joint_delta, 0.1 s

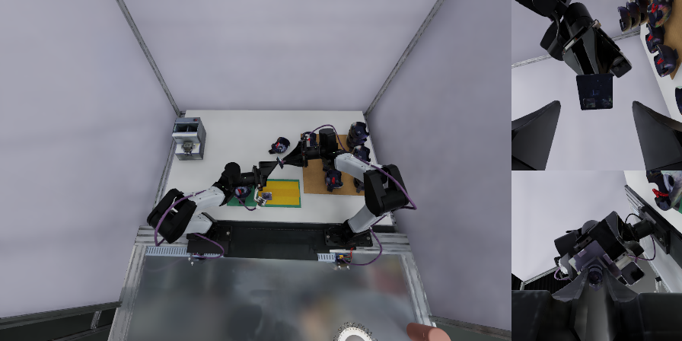R joints 20 95 53 9 -66 82, 278 -27 206, 2 97 -23, -39 -20 -90, 15. L joints -35 72 19 48 43 108, 240 27 205, 21 -97 -9, 23 14 -96, 77. Camera -182 57 966, 47 5 -88, 4 -100 -3

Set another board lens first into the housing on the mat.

R500500500498501499485 L499499499495496499499
